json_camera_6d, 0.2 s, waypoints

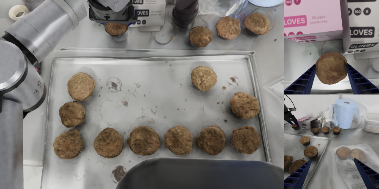R 450 84 533, -33 -76 56, 94 -30 14, 103. L -79 -222 761, 1 -3 100, 100 4 -1, 68. Camera 698, 0 -32 -95
{"right": {"position": [0.450, 0.084, 0.533], "rotation": [-0.061, -0.573, -0.818, 0.942, -0.303, 0.142], "gripper": 0.103}, "left": {"position": [-0.079, -0.222, 0.761], "rotation": [0.037, -0.999, -0.027, 0.999, 0.037, -0.008], "gripper": 0.068}}

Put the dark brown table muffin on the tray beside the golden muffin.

{"right": {"position": [0.450, 0.084, 0.533], "rotation": [-0.061, -0.573, -0.818, 0.942, -0.303, 0.142], "gripper": 0.103}, "left": {"position": [-0.081, -0.229, 0.745], "rotation": [0.033, -0.999, -0.031, 0.999, 0.033, -0.011], "gripper": 0.067}}
